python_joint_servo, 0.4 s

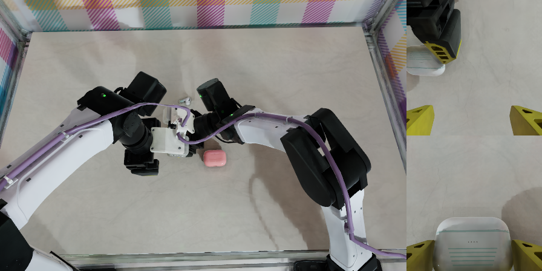R joints 35 126 77 0 -43 -35, 352 79 39, 0 83 -55, 100 -3 -4, 60. L joints -33 96 78 -64 5 59, 273 113 125, 7 -16 -98, -100 3 -7, 61. Camera -6 2 812, 42 -1 -91, -3 -100 -1
right.servo_j([0.612, 2.198, 1.342, -0.001, -0.751, -0.609])
right.gripper.move(0.060)
left.servo_j([-0.570, 1.671, 1.362, -1.109, 0.092, 1.032])
left.gripper.move(0.061)

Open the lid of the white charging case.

right.servo_j([0.485, 2.061, 1.096, 0.401, -0.914, -0.428])
right.gripper.move(0.019)
left.servo_j([-0.609, 1.779, 1.584, -1.169, 0.307, 0.994])
left.gripper.move(0.039)
